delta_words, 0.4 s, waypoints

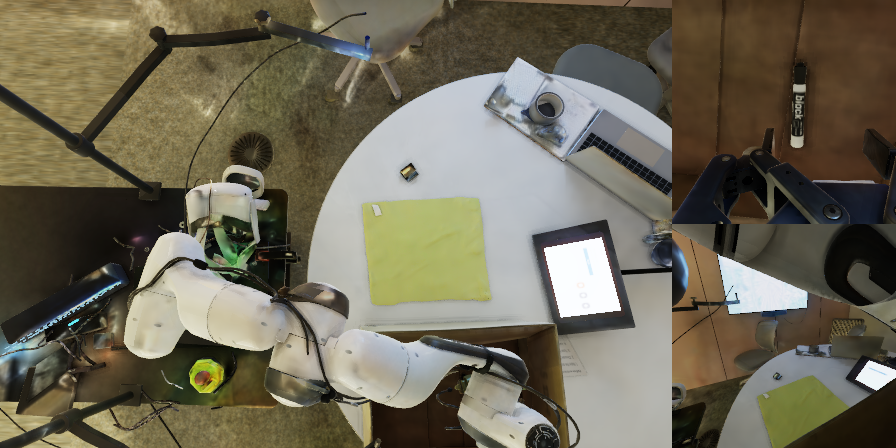R 373 1229 -242, 0 100 1, 99 0 15, 74. Camera 1370, 0 98 18, 100 0 0

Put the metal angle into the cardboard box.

R left 16 up 135 away 44 tipaway 0 open 1
